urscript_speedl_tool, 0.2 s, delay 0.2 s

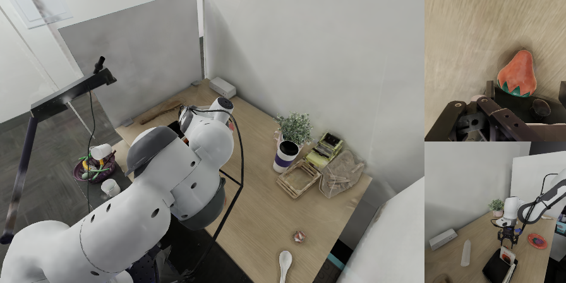R -64 821 628, -33 94 12, -39 -2 -92, 71. Camera 868, 0 78 62, 100 0 0

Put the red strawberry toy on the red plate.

speedl(in_tool([0.001, -0.001, -0.003, 0.00, 0.00, 0.00]), a=5)
rq_move(86)
